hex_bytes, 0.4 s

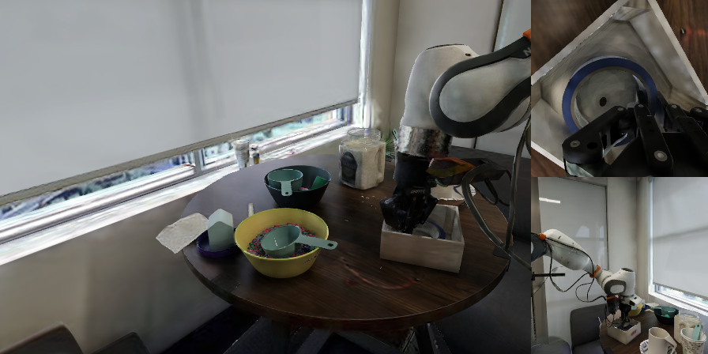R 237 368 530, -15 98 -11, -88 -19 -45, 16. Camera 393, -3 38 92, 100 7 0

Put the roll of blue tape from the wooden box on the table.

82085268192D7F2800FFF
